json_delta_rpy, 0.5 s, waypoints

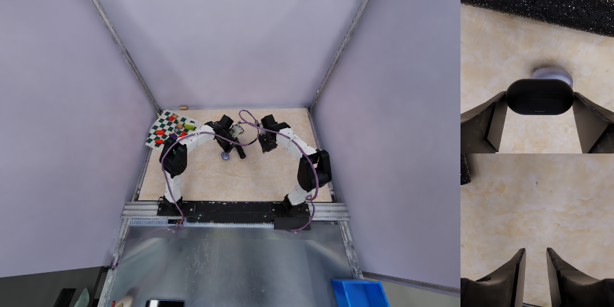R 315 -193 124, 30 12 -95, 35 -94 -1, 23. L 362 38 90, 26 -30 -92, -83 -56 -5, 69. Camera -186 -29 974, 49 4 -87, 1 -100 -4

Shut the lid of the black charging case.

{"right": {"position": {"x": -1.3, "y": -0.7, "z": -0.2}, "rotation": {"roll": -0.7, "pitch": 0.1, "yaw": -0.5}, "grip": 0.25}, "left": {"position": {"x": -24.4, "y": 13.0, "z": -7.3}, "rotation": {"roll": 3.3, "pitch": 6.4, "yaw": -1.9}, "grip": 0.32}}
